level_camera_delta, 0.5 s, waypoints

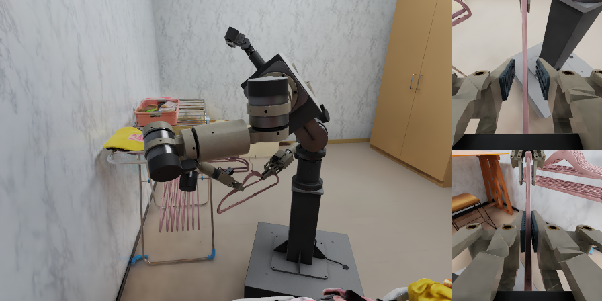R 181 552 1160, -69 34 -64, -68 0 73, 6. L 56 549 1044, 57 63 53, 68 1 -73, 26. Base. Head 14 65. Camera 534, 0 34 94, 100 0 0

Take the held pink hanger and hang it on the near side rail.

R500500500500500500494 L497492496501500498503 B500500500 E500500
